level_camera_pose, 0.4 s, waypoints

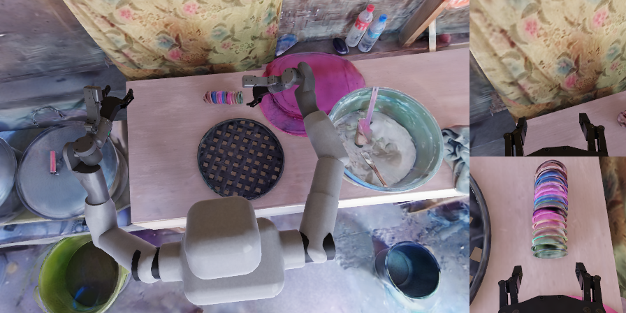R 45 1064 605, -63 76 16, -7 -26 96, 72. L -409 835 497, 14 25 96, 99 3 -15, 72. Camera 1135, -1 96 29, 100 1 0
R511766401437576516493474596072 L398709374514525596599503485072

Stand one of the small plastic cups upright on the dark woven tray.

R508776405438577518494473596072
